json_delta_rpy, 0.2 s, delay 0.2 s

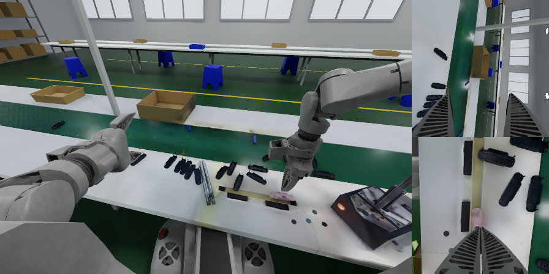R 155 -267 53, -3 1 -100, 99 -17 -3, 0. L 186 251 277, 94 0 -33, 33 3 94, 119. Base. Camera -236 26 577, 81 1 -59, 1 -100 0

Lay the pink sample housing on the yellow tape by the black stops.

{"right": {"position": {"x": -0.3, "y": 5.1, "z": -5.4}, "rotation": {"roll": 0.1, "pitch": -0.3, "yaw": -0.7}}}
